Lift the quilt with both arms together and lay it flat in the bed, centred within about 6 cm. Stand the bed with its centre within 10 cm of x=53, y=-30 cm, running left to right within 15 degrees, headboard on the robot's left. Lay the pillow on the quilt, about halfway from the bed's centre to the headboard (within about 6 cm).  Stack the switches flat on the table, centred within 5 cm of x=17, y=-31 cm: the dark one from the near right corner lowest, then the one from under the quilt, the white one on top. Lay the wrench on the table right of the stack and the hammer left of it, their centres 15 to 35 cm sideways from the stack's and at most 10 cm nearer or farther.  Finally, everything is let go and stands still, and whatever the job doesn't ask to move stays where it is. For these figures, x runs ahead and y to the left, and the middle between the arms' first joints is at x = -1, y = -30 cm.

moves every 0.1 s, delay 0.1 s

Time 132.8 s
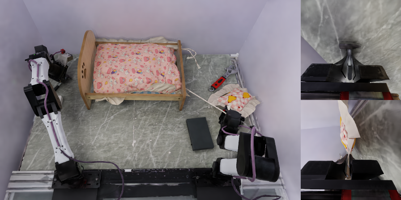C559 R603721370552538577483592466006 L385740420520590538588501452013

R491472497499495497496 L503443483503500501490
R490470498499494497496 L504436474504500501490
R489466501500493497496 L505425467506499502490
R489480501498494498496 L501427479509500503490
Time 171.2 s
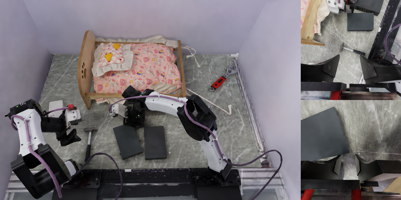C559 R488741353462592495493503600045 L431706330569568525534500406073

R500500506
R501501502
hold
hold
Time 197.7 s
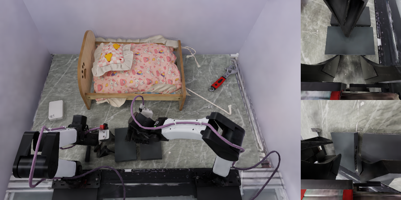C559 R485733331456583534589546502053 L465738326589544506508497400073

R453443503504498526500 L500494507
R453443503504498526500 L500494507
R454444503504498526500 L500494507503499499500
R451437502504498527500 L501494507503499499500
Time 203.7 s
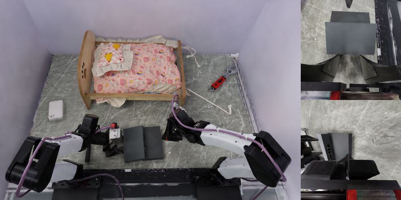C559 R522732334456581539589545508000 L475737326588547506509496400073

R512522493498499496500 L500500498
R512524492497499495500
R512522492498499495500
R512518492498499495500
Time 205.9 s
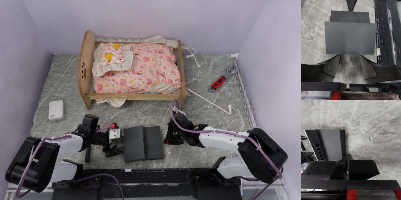C559 R525740332459584536591541508000 L475737325588547506509495401073

R486497504 L516502499503500497500
R488496504 L519503501504500497500
R491496504 L519499507505498498500
R492496504 L519495511506498498500
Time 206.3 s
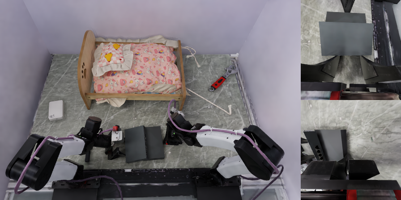C559 R523740332460585536592540507000 L479738323589545504507494400073

R492496504 L517492511505497499500
R492496504 L517489513505497499500
R493496504 L517486513505497499500
R493496503 L518482515506497499500
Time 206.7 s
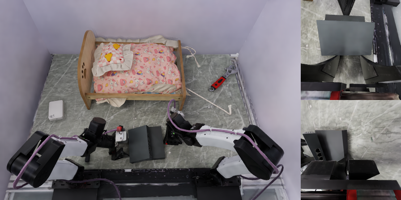C559 R523740332461585536592539507000 L483738322589545503507493401073

R493496503502500503500 L520478517507498498500
R493497503502500503500 L523476519508498498500
R494497503501500503500 L519479519508498498500
R494497502 L518483518507497498500
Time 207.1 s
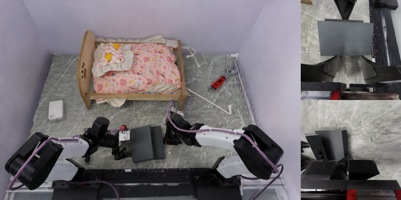C559 R523740332462585537592538507000 L487735322589546503507493401073

R494497502 L517487517507497499500
R495497501 L517488517507497499500
R496497500 L515489517507497499500
R498497500 L514490518507496498500
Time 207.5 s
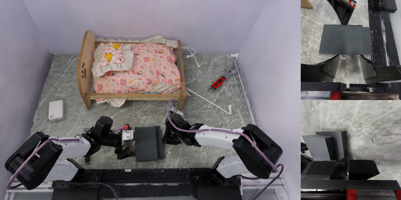C559 R522740333462584537592539506000 L490733322589546503506493400073

R498497500 L514491518506496499500
R498497500 L516492518506497499500
R498497500 L517491518507497499500
R498497500 L514491518507497498500
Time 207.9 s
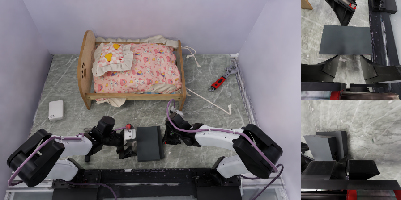C559 R522740333461584538592539506000 L492733322589546503507493400073

R498498500 L511491517507497498500
R498498500 L509491517507496498500
R499498500 L509491516507497498500
R498498500 L509491516507497498500
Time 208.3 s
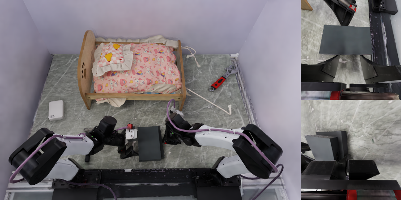C559 R522740333461584538592539506000 L493733322589546503507493400073

R499498500 L509491516507497498500
R499498500 L508491515507497498500
R499498500 L506493511505498499500
L503496506503499499500
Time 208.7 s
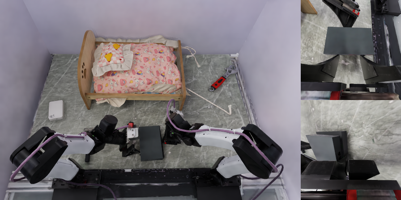C559 R522740333461584537592540506000 L495732325589545506509497400073

L500499502
hold
L499502499
L499502499
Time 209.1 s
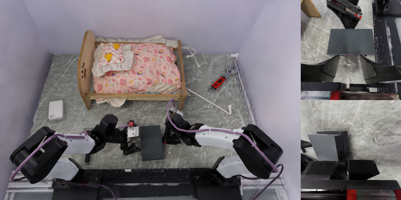C559 R522740333460584537591540507000 L495731327590544508509499400073

L499502498
L499502499
L499501499
L499501499
L499501499
L499501499
R512491501 L487494498
R522482501 L476487497
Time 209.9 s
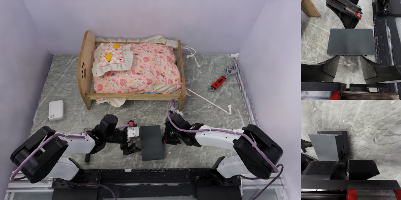C559 R522740333460584537591541507000 L495731327589544508509499400073

R532474501 L465480496
R543476501499500496500 L461478492
R554486504496505489514 L457484488493495507500
R562493508493509484509 L454488485487488513500
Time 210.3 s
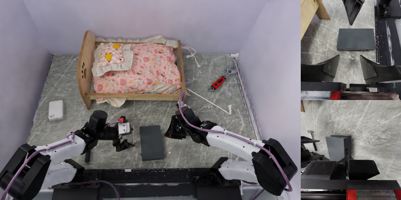C559 R526727337454577544587548508000 L486723330590541514514504401073

R568496515491514481517 L450490485482480518500
R571496519491517481507 L444493489479474522500
R572496520491518481516 L439499490476469525505
R572496520491518481510 L436502489474466526505
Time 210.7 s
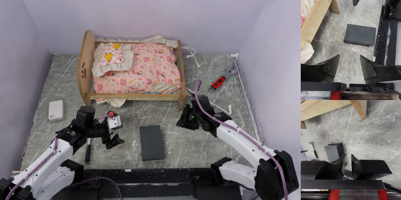C559 R542718347467580550591542494019 L474713331581551527531501405074

R572496521491518480516 L434502488475464526508
R572498522490519480510 L434499488476464525505
R571499522490520480516 L432498490477463525507
R570499522489521481510 L431498492477463525500
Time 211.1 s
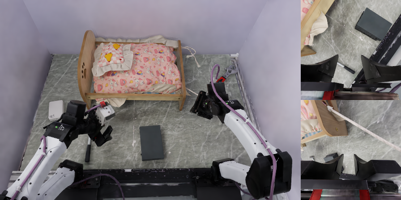C559 R561710359486582556591533476038 L458708333557571540561497420082

R568501524489521482516 L430500495478464521500
R567503527489522482510 L428503497478465518500
R564509530490519484508 L427504499480467513500
R561513532490516486500 L429501502482470509500
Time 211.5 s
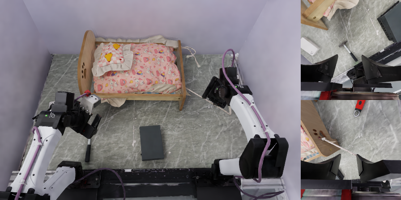C559 R578705373506583556587523457055 L438705336528586543585498448085

R559519536490514488500 L430502506484472506500
R556521541491512489500 L431502509485474505500
R553524545491511489500 L434503512486475505500
R551526547492511489500 L437505515486475504500
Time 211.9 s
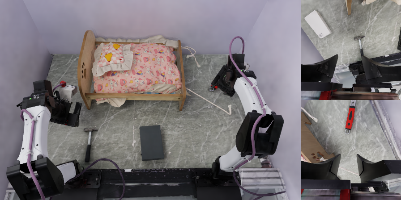C559 R592706388518583552582516446056 L416706342510593535598497480085

R550526549493511489500 L444510520487478504500
R551526548493512490500 L449514525489479503500
R552526547493512490500 L458521533491482502500
R553527545492513490500 L463525540493484502500
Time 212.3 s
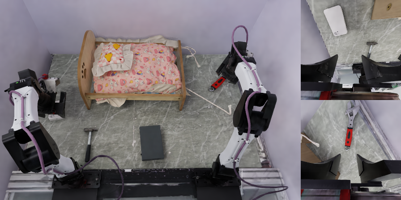C559 R604709409527581552579513440056 L399709352502597525600498500085

R552531540490514491500 L467528546494485502500
R551534537488514492500 L469530549495485502500
R538533515487511494500 L479520533496489502500
R525533492485509496500 L488510514497492502500
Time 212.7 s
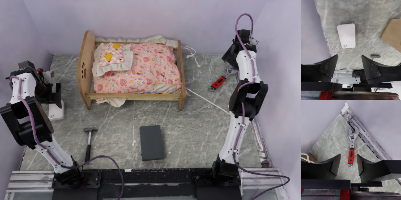C559 R617710431536576554574512434056 L388719368499598520599498513085

R514531472484507497500 L497500498498495502500
R511521475487506497500 L499495494498496502500
R511519479489506497500 L499495494498497502500
R511519480489506497500 L499495494498497501500
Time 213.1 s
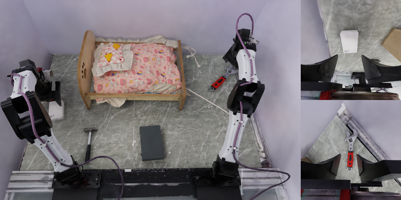C559 R619713431537579549573508432056 L387722371498598519599499517085

R510517482491505497500 L500495495
R509515487493504498500 L500495495
R507514492495503499500 L501496496
R504511495496502499500 L501497497
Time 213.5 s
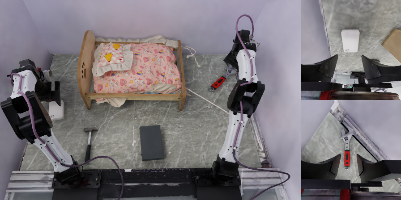C559 R621715427541581543570502429056 L386721370497598518598500519085

R500509498 L501497498
R498505501 L500497499
R497499502 L500497500
R497497503 L500497501
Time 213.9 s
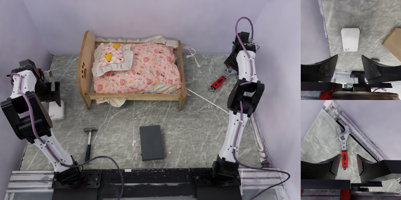C559 R622718426543582538569498427056 L386721369497599517598500519085

R497496503
R497496503
R498497503
R498497503
R499497502
R499497502
R500496502
R500497502
R498509506501499501500 L500515505
R497522510 L499529510
R496533513500498502500 L499542515
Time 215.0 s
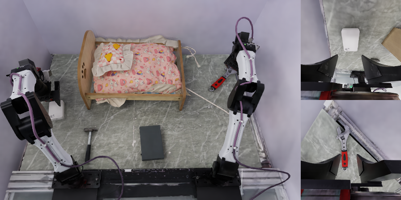C559 R622718426543582539569499427056 L386720370496598518598500519085

R494547515498498503500 L501551512
R492557514497497504500 L504557506497500498500
R491545512498497504500 L506546501497500498500
R492530513500497503500 L504540501
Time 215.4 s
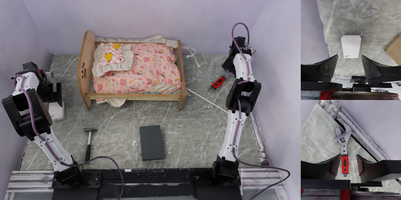C559 R623731429542583537569497428056 L385729373496598519598500519085

R493517514502497502500 L504539502
R495515516503498501500 L504536501
R495519515502498502500 L506532498496500498500
R495516510501498502500 L506525497496500498500
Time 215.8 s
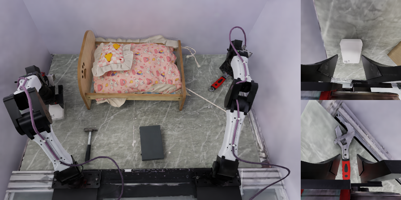C559 R623737432541583537569498428056 L385735374495598521598501520085

R494512507 L506520497497500499500
R493506504 L506519496497501499500
R493502504501498502500 L507519495496501498500
R494502504501498502460 L506518494496501498467
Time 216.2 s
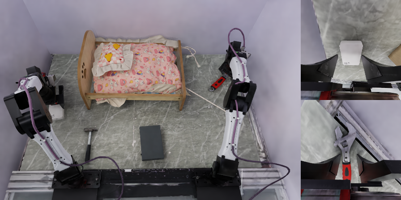C559 R623740433541583537569498428056 L385737374495598521598501520085

R494503504501498502460 L504513495497500499467
R494503504501498502460 L502506497499500500476
R496502502501499501477 L502504497499500500483
R497503502500499501477 L502504497499500500483
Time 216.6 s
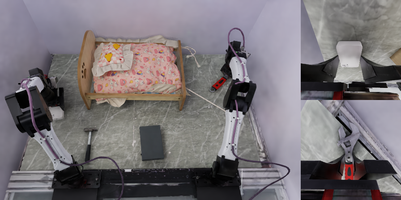C559 R622740433540583538570499428024 L386739374496598519598500519070

R497503502500499501477 L501504497499500500483
R495492497 L502494496
R493482490 L502484494
R489471481 L504473489
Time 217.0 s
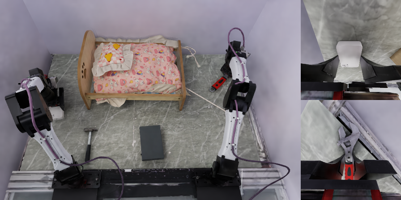C559 R622739434540583538570500429024 L386739374496598519598500519070

R485460472 L506461483
R480447464 L508449475
R479434462 L510439470
R488436475505501498490 L507449477
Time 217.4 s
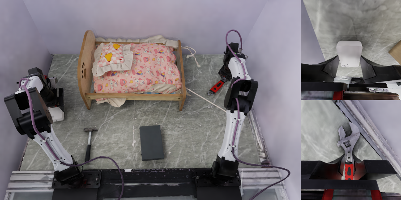C559 R616739425537587534571497430024 L388734370497599516598500519070

R498440489508502497490 L504465483
R506449500510503496490 L501483489
R509461499508503497490 L500491491
R509466498507503497490 L499491493
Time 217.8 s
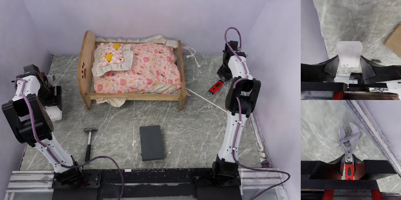C559 R612732421536587534572497431024 L389725366496598518598500519070

R509464499507503497490 L499491494
R508462502508502497490 L498491495
R507464504508502497490 L498491498
R506472503506502497490 L498491500
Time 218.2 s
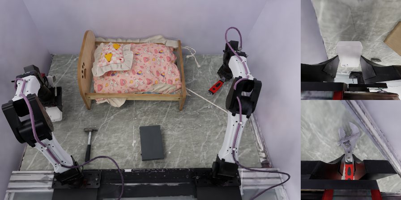C559 R612728421536586536572498431024 L390725365497599516598500519070

R506485501503502497490 L498492501
R505498500 L498495502
R504506500 L498498502
R503507500 L498500502
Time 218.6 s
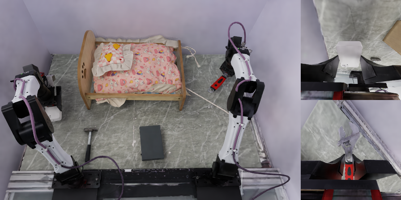C559 R613721421538583540571501430024 L390723364497598517598500518070

R502507500 L498500502
R501507500 L498500502
R501507500 L498500502
R501507500 L498500502
R501507501 L498500502
R501507500 L499500502
R501506501 L499500502
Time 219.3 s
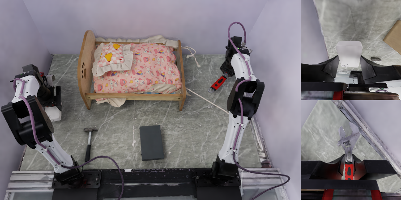C559 R613721421539583539571500430024 L390723364497598517598500518070

R500505501 L499500502
L499500502
L499500502
R499497500 L499500502
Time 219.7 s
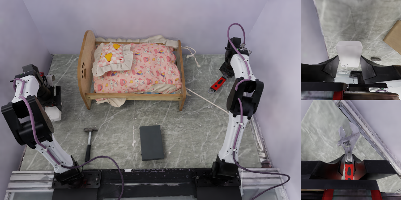C559 R613723421539584538571499430024 L390723364496598517598500518070

R499498500
R499498500
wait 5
R492501486500497500490 L509497490500503499490
R486501473500494500490 L518493479500506499490
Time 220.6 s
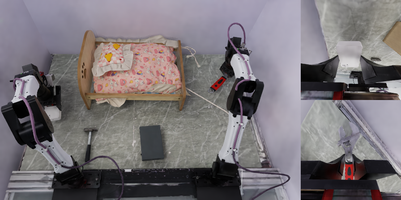C559 R613723422539584539571499430024 L390723365496598518598501518070

R479502460500491500490 L526489469500510499490
R481489468503491500490 L526488469500509499490
R480477478508490500490 L528487468499510499490
R476475484511488500490 L533490467498512498490
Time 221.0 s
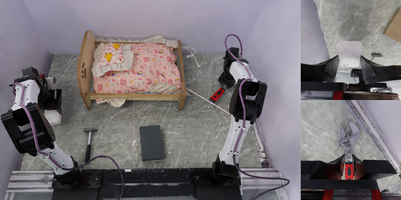C559 R611729407538587532572494431024 L392719359495598520599502514070

R470484475509486501490 L539494460496514497490
R472491476506487502490 L534496464496512496490
R472494475505487502490 L534495466497511496490
R473495475505487502490 L535496466497512496490
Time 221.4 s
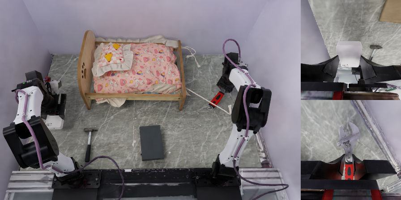C559 R606726399536585539577496437024 L399715351496598521600504504070

R470496468505486502490 L541497462496513496490
R473495473504487502490 L536497466496512496490
R473494474505487502490 L537498469496510496490
R473496474505487502490 L538501470495509495490
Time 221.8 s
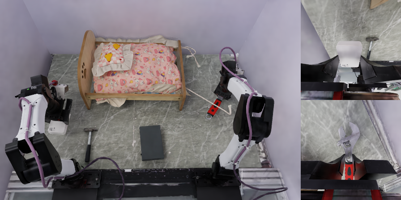C559 R600726388532585542582497443024 L407711343497597523600504494070

R470500466504486502490 L544503468494509495490
R473501471503487502490 L537503471494506495490
R473501471503487502490 L538504473494502496490
R473502471504487502490 L540505475494498496490
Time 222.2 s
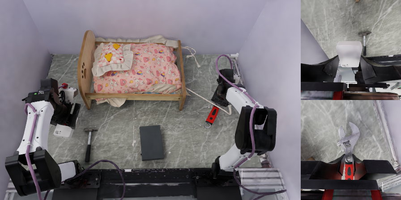C559 R594725378529584545587497450024 L416709338500597524599504483070

R471504463503486502490 L546507475494496497490
R474504469502488503490 L536507477494495497490
R474504469502488503490 L535507479494493498490
R474507467501488503490 L536509481494492499490
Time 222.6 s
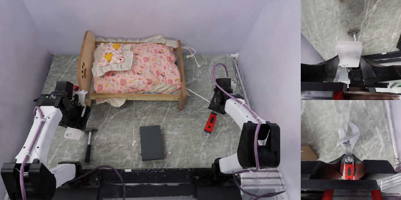C559 R588725369525583550590498457024 L428708335503597524598502481070

R471511458499486502490 L544510481494493500490
R476510466499488502490 L534509483494493500490
R480514472498490502490 L531509484494490500490
R483520476498492502490 L532509485494490501490
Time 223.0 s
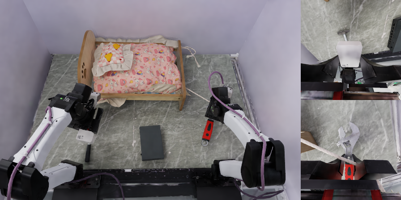C559 R582724360520582554594500465024 L441708333505597523598500481070

R482526473497492502490 L540509485495491502490
R485522479498493502490 L532507488495493501490
R488520487500496502490 L531504492497491501490
R490521493502498502490 L533502495499490501490
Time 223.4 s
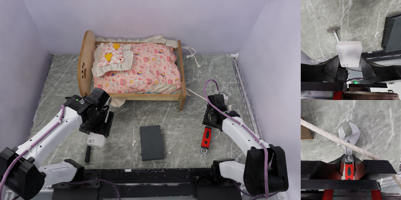C559 R579729353518584552596498470024 L452710329503598519599500484070

R489526492502498502490 L541502494499491501490
R491523492 L533503494499493501490
R494520494 L532504497499491501490
R496517498 L534504499500491501490
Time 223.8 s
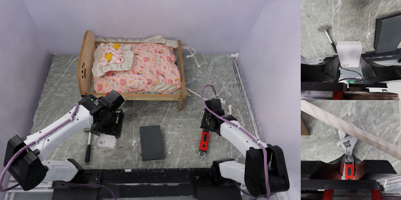C559 R577734350516584552596499472024 L463710328502598519599500487070

R496519498 L543505499500492501490
R496518497 L533505498500494501490
R497516496 L532507500500492501490
R497512496 L533508501501490501490
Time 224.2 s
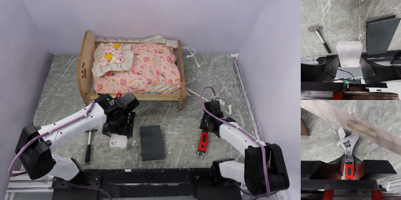C559 R577736351516583554596500471024 L475711328502598518600500491070

R497511496 L541509502501490502490
R498512494 L532509500500492502490
R498512494498499500529 L531509501500492501490
R498511494498499500529 L532509502500491501490
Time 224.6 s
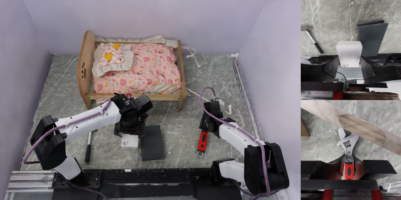C559 R577737351516582554596500471025 L486713329500598519600500497070

R498506496498499500527 L540510503501491502490
R499506494 L531510500500493502490
R501508491496499500500 L529515499500493503490
R501508490496500500500 L528516500500492503490
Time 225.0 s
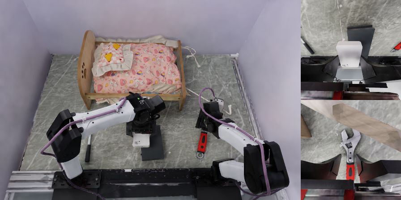C559 R576738352515581556596501472052 L497715331500598519600500502070

R501505492496500500500 L527515500500493503490
R500502496 L521524497500495503490
R500500498 L511530495500496503490
R500485498 L505529496500497503490
